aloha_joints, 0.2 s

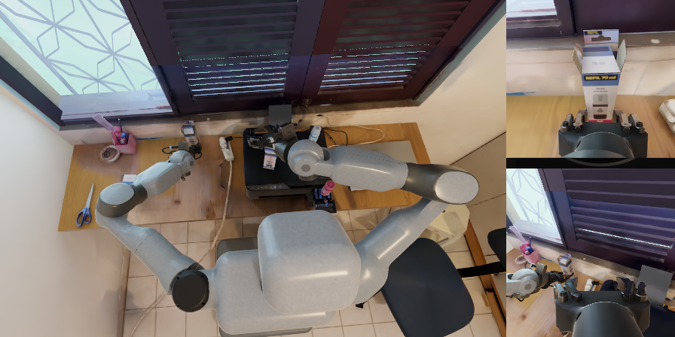R joints 69 45 -76 120 154 -22 51, 504 4 431, 67 39 -63, 45 -89 -7, 77. L joints 149 44 -81 -80 -118 5 -26, 682 308 46, 71 0 -70, 0 -100 0, 50. Camera 4 51 1284, 39 -3 -92, -8 -100 0
[2.603, 0.773, -1.411, -1.395, -2.060, 0.084, -0.452, 0.56, 1.210, 0.791, -1.319, 2.101, 2.680, -0.386, 0.889, 0.86]

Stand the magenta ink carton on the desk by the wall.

[2.603, 0.773, -1.411, -1.395, -2.060, 0.084, -0.452, 0.77, 1.210, 0.791, -1.319, 2.101, 2.680, -0.386, 0.889, 0.85]
